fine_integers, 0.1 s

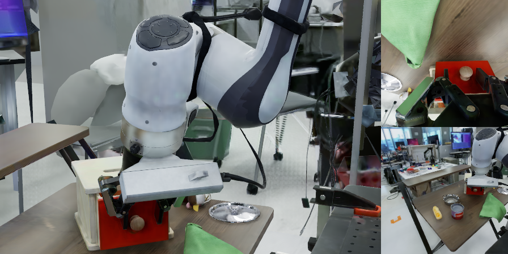R 611 25 61, 30 -32 -90, 71 71 -2, 52. Camera 166 755 427, 43 -87 -25, -90 -44 0
61104,2464,6149,10351,25096,-2622,5234

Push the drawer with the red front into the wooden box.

62409,1900,5803,10307,25424,-2091,5211
